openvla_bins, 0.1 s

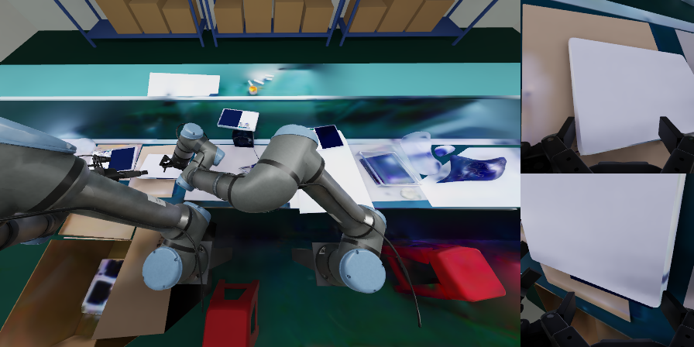R -445 4 797, -57 57 59, 82 34 47, 88. L -619 -7 810, 43 -15 89, 90 -1 -44, 88. Camera 771, -1 -42 -91

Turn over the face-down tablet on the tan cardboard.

128 128 128 128 128 128 255 128 128 128 128 128 128 255
